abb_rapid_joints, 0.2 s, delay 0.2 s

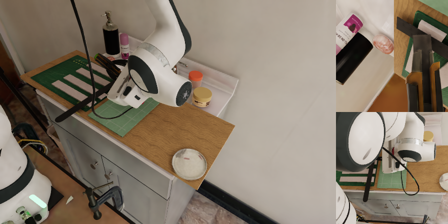R joints -5 13 -19 -143 75 95 32, 427 64 103, 24 93 -26, -82 5 -57, 31. Camera -36 -420 533, 63 34 -70, 53 -85 7
MoveAbsJ [-5.2,13.2,-19.2,-143.4,75.5,95.4,31.9], vmax, fine, tool0;
g_MoveTo 31.2;

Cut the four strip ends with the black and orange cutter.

MoveAbsJ [-5.2,13.1,-19.2,-142.9,74.6,95.6,32.2], vmax, fine, tool0;
g_MoveTo 12.3;
